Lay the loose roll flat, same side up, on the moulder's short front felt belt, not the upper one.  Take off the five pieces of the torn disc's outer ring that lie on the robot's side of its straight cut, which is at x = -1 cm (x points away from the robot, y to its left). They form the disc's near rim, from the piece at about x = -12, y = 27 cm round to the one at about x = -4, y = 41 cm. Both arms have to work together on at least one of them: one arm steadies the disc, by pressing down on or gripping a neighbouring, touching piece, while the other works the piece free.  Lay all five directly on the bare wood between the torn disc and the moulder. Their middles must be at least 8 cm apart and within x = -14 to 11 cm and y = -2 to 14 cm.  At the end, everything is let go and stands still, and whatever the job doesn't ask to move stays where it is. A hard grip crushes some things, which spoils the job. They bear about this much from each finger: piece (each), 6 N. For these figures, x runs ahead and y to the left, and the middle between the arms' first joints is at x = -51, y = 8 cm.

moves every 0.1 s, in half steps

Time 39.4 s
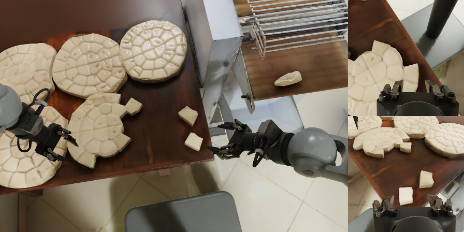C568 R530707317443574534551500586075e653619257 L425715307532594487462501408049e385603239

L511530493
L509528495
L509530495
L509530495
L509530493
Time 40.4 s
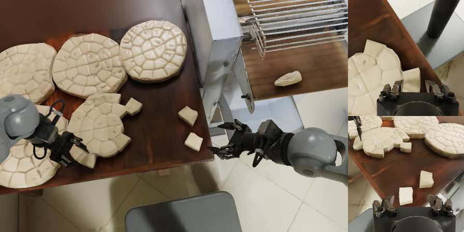C568 R530707317443574534551500586075e653619257 L431728305532594487462500408049e387606244

L507524495
L504520497
L500512498500500500483
L498506500500500500483
L496504499500500500488
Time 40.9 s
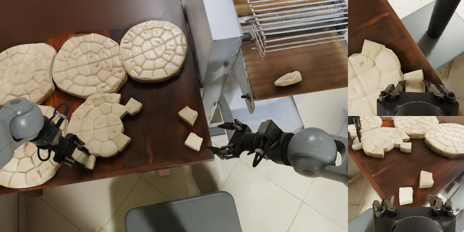C568 R530707317443574534551500586075e653619257 L432731304532594487462501408035e387607246

L496504498
L496502498
L496502498
hold
L500492498
L503482494
L511450489
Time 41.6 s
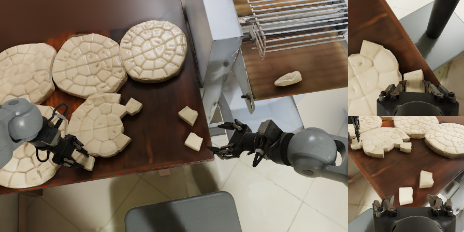C568 R530707317443574534551500586075e653619257 L431730303532594487462500408033e387607245

L522420487
L521442497
L514478504
L506498501
L504498501
L504498502
L502498502
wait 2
L502498512500498502500e505498511
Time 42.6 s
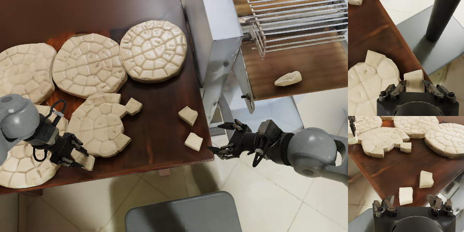C568 R530707317443574534551500586075e653619257 L434720302532594487462500407033e386604242

L507498543501494504500e516494536
L518498583503488508500e530494566
L533500619503480510500e548498595
L562500645505476509500e566504613
L591502659507474507500e585512622
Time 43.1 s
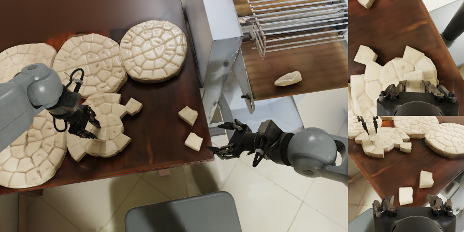C568 R530707317443574534551500586075e653619257 L445720328527596494478500403033e398604261

L623504655506474503500e599524622
L651506642504474499500e612534615
L670508620503474494500e616542600
L673508595499476492500e613544581
L659508567497480490500e601542561
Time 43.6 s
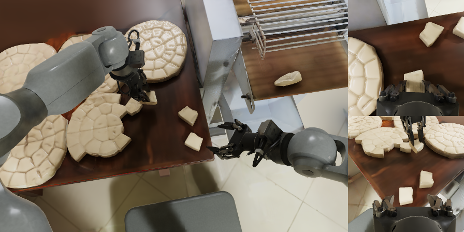C568 R530707317443574534551500586075e653619257 L482721356530595501498502400033e423611286

L623506544497484492500e578532540
L572504523499490496500e546520522
L525502511e515508506
L501500504
hold
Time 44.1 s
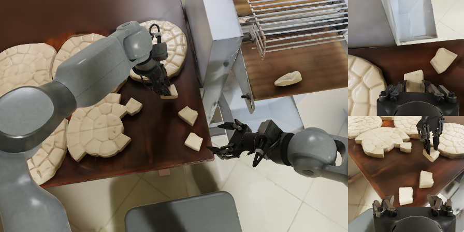C568 R530707317443574534551500586075e653619257 L500722362534594502506500400033e434616292

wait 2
L500512500
L500524500
L500532498
L500530500
L498528500
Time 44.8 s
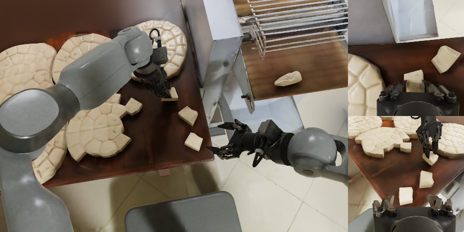C568 R530707317443574534551500586075e653619257 L500727362534594502506500400033e435619292

L498526500
L500520500
L500514500
L500506500500500500516e496512498
L498502500500500500516e494510497
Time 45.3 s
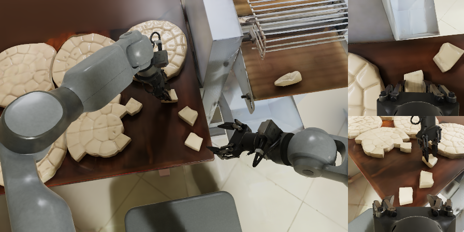C568 R530707317443574534551500586075e653619257 L500731362534594502506500400042e436622292

L500500498500500498511
hold
hold
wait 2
L496474499
L494446499
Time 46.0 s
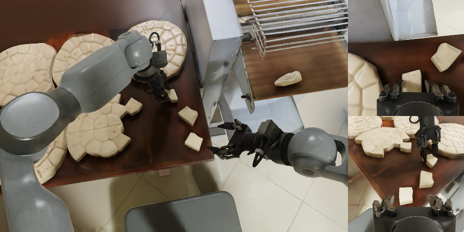C568 R530707317443574534551500586075e653619257 L499728361534594502506500400048e434621292

L495438505
L499448504
L500476500
L500490502
hold
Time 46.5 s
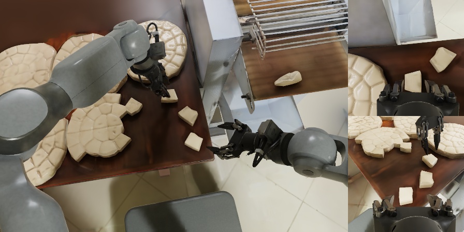C568 R530707317443574534551500586075e653619257 L499720362534594503506501400048e432615290

hold
L486498502502504502500e496494498
L447500505511514511500e483478492
L390504508522526521500e462458481
L349502497525540527500e446440467
L320502475520550531500e437430456
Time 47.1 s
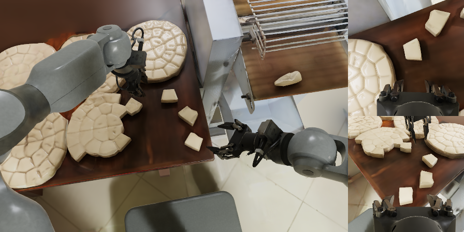C568 R530707317443574534551500586075e653619257 L474721362521597510481515403048e424607285

L314502444514556530500e432426445
L314504408505558527500e430426433
L331508370494558519500e433432425
L358512345484552512500e439440422
L389512331479544505500e447452425
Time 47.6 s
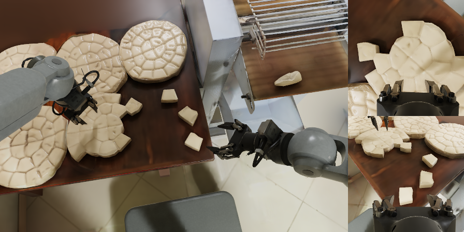C568 R530707317443574534551500586075e653619257 L431723334508600502433507426048e407591269

L424510339478536499500e456464432
L452506367480528495500e468476448
L476504416488516496500e482486467
L492500467496506499500e494494487
L501498494
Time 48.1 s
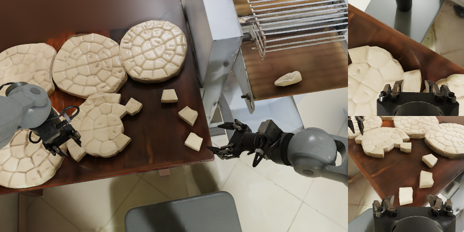C568 R530707317443574534551500586075e653619257 L422724311509599489422500438048e401586258

hold
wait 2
L502510500
L504522501
L506524499
L504520501
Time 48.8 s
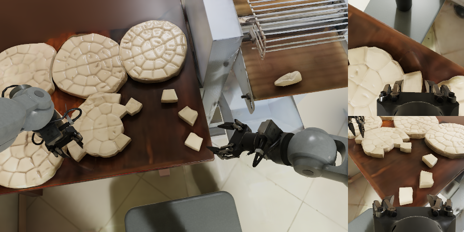C568 R530707317443574534551500586075e653619257 L423727311509599489422500438048e401588260

L502518500
L500518500
L502516498
L500510500500500500491
L500504500500500500491
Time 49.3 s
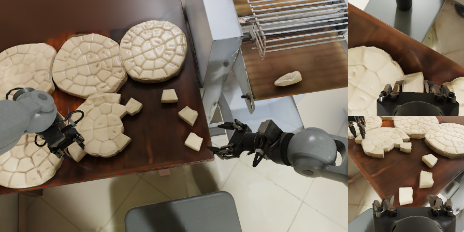C568 R530707317443574534551500586075e653619257 L423730311509599489422500438046e401589261

L500502502500500500493
hold
hold
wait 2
L501492496
L503480494
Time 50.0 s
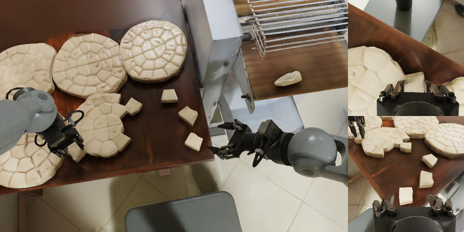C568 R530707317443574534551500586075e653619257 L423730311509599489421500438040e401589260

L506448485
L507424475
L506446483
L505484493
L501502494
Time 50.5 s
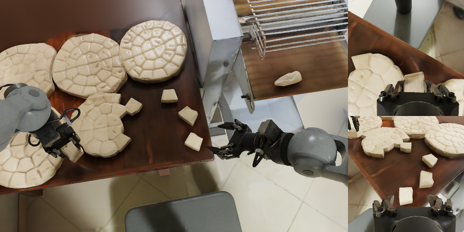C568 R530707317443574534551500586075e653619257 L424719308509599490421500438040e401582255

hold
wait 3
L506498515500500502500e507500511
L531496558505496507500e529504542
L574494612511492511500e558512582
L631494640511490509500e585526608
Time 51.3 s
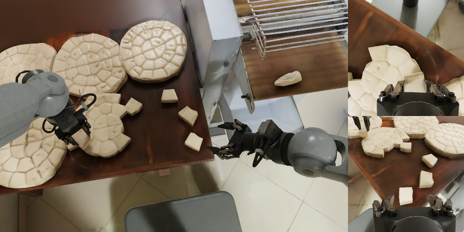C568 R530707317443574534551500586075e653619257 L434719322504600493425498434040e408585265

L689502633508488503500e604544618
L733510600502488496500e613560611
L745514555495488489500e611566593
L715512519492488487500e592558566
L636508505493492491500e560540538
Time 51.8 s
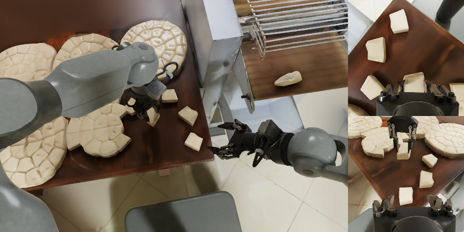C568 R530707317443574534551500586075e653619257 L487721338509599491433500426040e433597288

L556502503e522518515
L509500505
hold
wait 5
L500512500
L500524500
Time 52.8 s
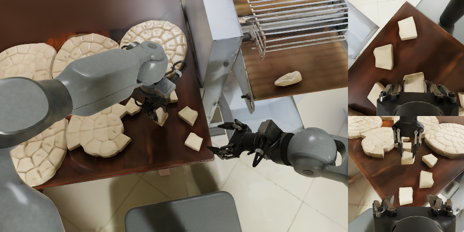C568 R530707317443574534551500586075e653619257 L491722338510599491433500425040e435600290

L500530498
L500528498e490534503
L500526500e486538502
L502526498
L500514500
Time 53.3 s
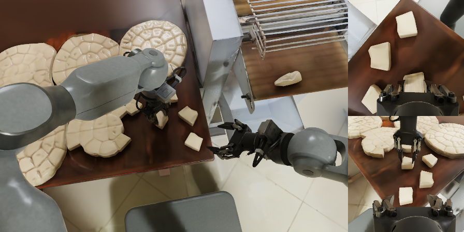C568 R530707317443574534551500586075e653619257 L491729338510599491433500425040e434607291

L500508500
L500506500
L500504500500500500513e490516499
L500502500500500500513e490514497
L502500498500500498510
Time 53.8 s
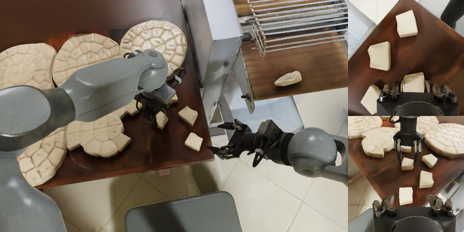C568 R530707317443574534551500586075e653619257 L491730338510599491433500425051e433609290

hold
hold
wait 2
L498472502
L498444502
L501442506
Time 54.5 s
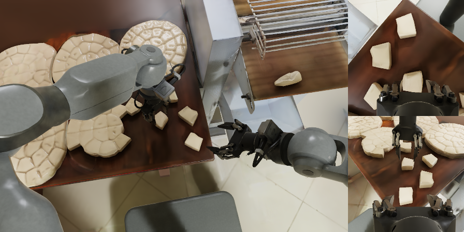C568 R530707317443574534551500586075e653619257 L491724339510599491433500425053e432606290

L504458502
L502482498e490502497
L502494500e492508497
hold
hold
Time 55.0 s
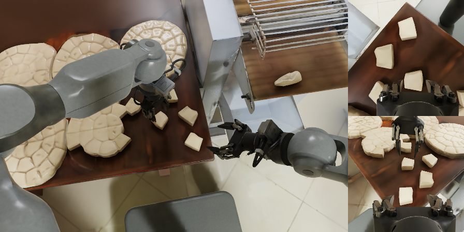C568 R530707317443574534551500586075e653619257 L491720339511599491433500426053e429604288

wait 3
L478500501500494500500e489496495
L421502500498480500500e461482477
L349504497496460498500e427464452
L294502488495442495500e400454427
L270502467495430491500e389454403
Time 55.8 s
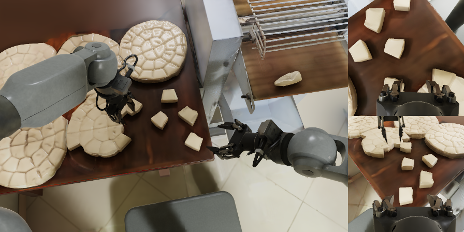C568 R530707317443574534551500586075e653619257 L466721338516598492455500411053e417599280

L275506445498424486500e389460387
L299510428498424484500e402472381
L338514423498430482500e419486389
L387514435500444484500e443494410
L435510455499466490500e467498443
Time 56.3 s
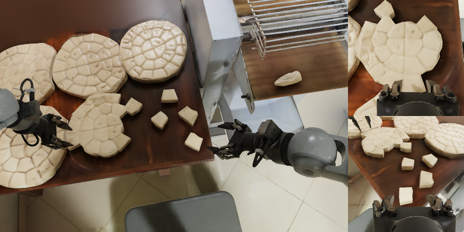C568 R530707317443574534551500586075e653619257 L420723322532595506518501402053e394593252

L478502481501488496500e489498478
hold
hold
hold
hold
L506510503
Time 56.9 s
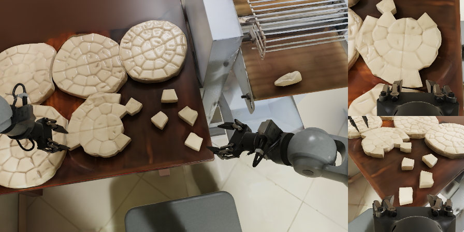C568 R530707317443574534551500586075e653619257 L417724319533594508523500403053e392593249

L509522505
L510524503
L510522503
L510524503
L510524501
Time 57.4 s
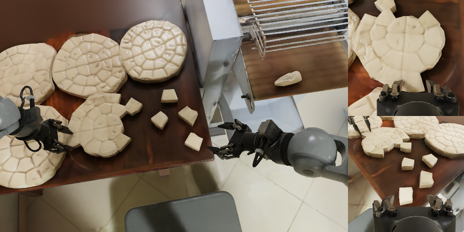C568 R530707317443574534551500586075e653619257 L420729321533594509523501403053e393595252

L508522501
L506514499498502500484
L502506498498502500484
L502502496498500500488
hold
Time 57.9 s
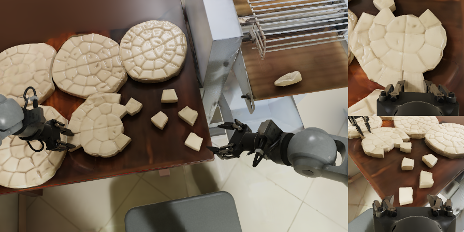C568 R530707317443574534551500586075e653619257 L420731321533594508523501403039e394597254

hold
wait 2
L502492496
L503482492
L508448485
L508422481
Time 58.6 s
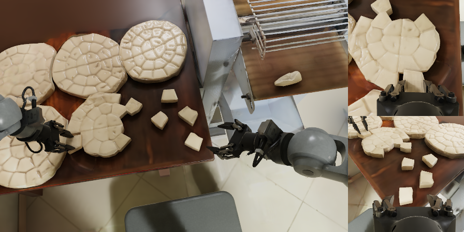C568 R530707317443574534551500586075e653619257 L422725318533594507523499403038e393594251

L509444493
L504480499
hold
L496498501
L496498503
L496498503
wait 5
L529498512502502500500e508498513
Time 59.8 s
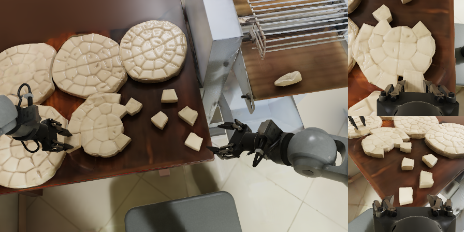C568 R530707317443574534551500586075e653619257 L423720317533594508523500403038e392590247

L608498536504510502500e532494552
L716500546504520501500e564496599
L796506520500528498500e591506626
L812514469496532498500e603520624
L775514430495532495500e596526603
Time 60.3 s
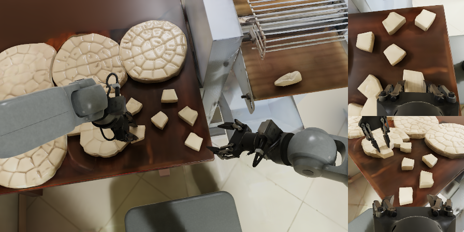C568 R530707317443574534551500586075e653619257 L480721322533594504506503400038e410591271

L680508432495522495500e565522563
L575506463496510498500e527512526
L517502490
L502500498
L502502496
L502502496
L504500499
L502500498
L502512498
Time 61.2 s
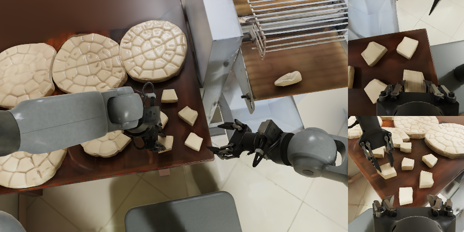C568 R530707317443574534551500586075e653619257 L495722316534594500499501400038e417593278

L502524498
L500532498
L500530500
L500526500
L500524500
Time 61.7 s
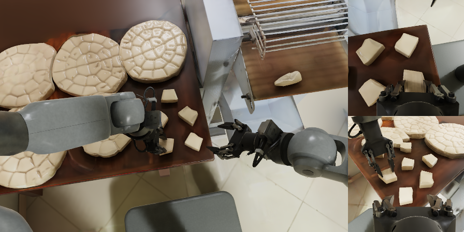C568 R530707317443574534551500586075e653619257 L496729315535594500499500400038e418597280

L498518500
L498512500
L500506502500500502522
L500504500500500502522e509496505
L500502500500500500515
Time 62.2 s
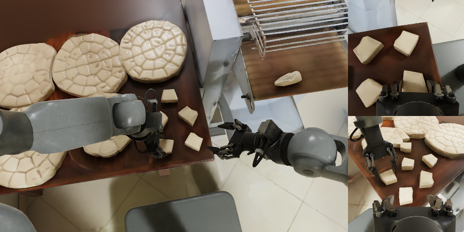C568 R530707317443574534551500586075e653619257 L496731315534594500499500400058e419599281

hold
hold
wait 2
L496472501
L494444501
L482416484500500500515
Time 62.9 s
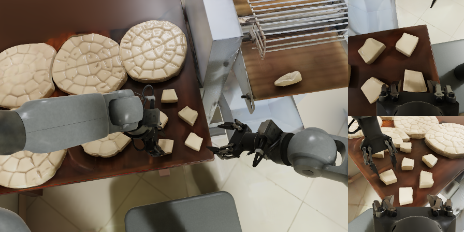C568 R530707317443574534551500586075e653619257 L494724315534594500499500400061e417593278

L470402464500500500515
L464398453500500500525
L464400451500500500518
L480442469500502500511e482452451
L495480489e500478484
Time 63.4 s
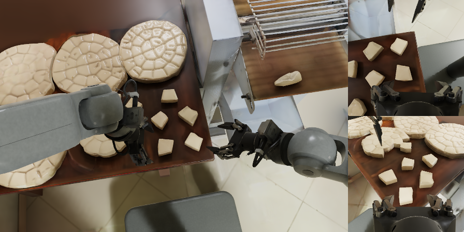C568 R530707317443574534551500586075e653619257 L487704307534594500499501400089e409579263

L499502494
hold
hold
hold
hold
